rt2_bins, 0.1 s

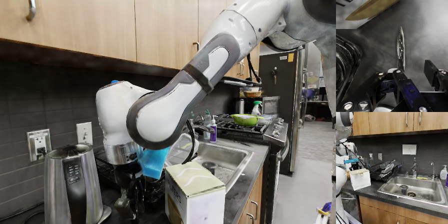R 404 334 77, -2 -14 -99, -59 80 -10, 36. Camera 51 539 401, 73 -67 -12, -68 -74 -2

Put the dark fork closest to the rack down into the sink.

0 129 128 126 128 128 129 151
